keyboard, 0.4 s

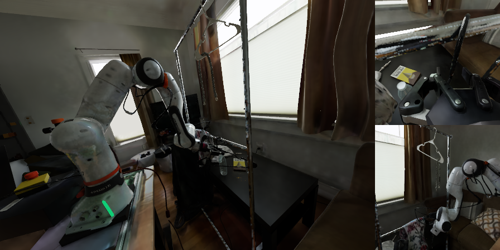R 175 394 675, 91 42 -3, -3 -1 -100, 54. Camera 711, -4 23 97, 98 18 0

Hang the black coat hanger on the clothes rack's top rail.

> r1
